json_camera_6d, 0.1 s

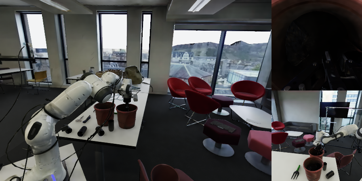R -87 221 1319, -3 96 27, 2 27 -96, 19. Camera 735, 3 -96 -28
{"arm": {"position": [-0.087, 0.221, 1.319], "rotation": [0.999, 0.025, 0.025, 0.017, 0.271, -0.962], "gripper": 0.019}}

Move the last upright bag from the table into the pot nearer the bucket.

{"arm": {"position": [-0.089, 0.218, 1.317], "rotation": [0.999, 0.024, 0.024, 0.017, 0.272, -0.962], "gripper": 0.019}}
